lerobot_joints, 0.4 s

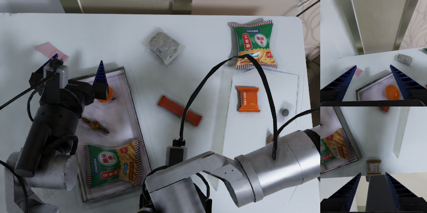R joints -92 -30 77 -122 -77 88 27, 227 8 67, 15 0 -99, -5 -100 -1, 75. L joints -9 9 6 -115 17 43 99, 534 232 107, 95 -12 -28, -13 -99 -3, 103. Camera 189 38 913, 28 0 -96, 2 -100 0
{"right_j1.pos": -92.4, "right_j2.pos": -30.0, "right_j3.pos": 76.7, "right_j4.pos": -122.0, "right_j5.pos": -77.2, "right_j6.pos": 88.1, "right_j7.pos": 26.7, "right_grip.pos": 73, "left_j1.pos": -8.9, "left_j2.pos": 8.8, "left_j3.pos": 6.4, "left_j4.pos": -115.0, "left_j5.pos": 17.3, "left_j6.pos": 43.1, "left_j7.pos": 99.2, "left_grip.pos": 100}

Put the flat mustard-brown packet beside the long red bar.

{"right_j1.pos": -88.2, "right_j2.pos": -28.5, "right_j3.pos": 82.3, "right_j4.pos": -118.6, "right_j5.pos": -71.0, "right_j6.pos": 84.3, "right_j7.pos": 24.0, "right_grip.pos": 73, "left_j1.pos": -8.9, "left_j2.pos": 8.8, "left_j3.pos": 6.4, "left_j4.pos": -115.0, "left_j5.pos": 17.3, "left_j6.pos": 43.1, "left_j7.pos": 99.2, "left_grip.pos": 100}
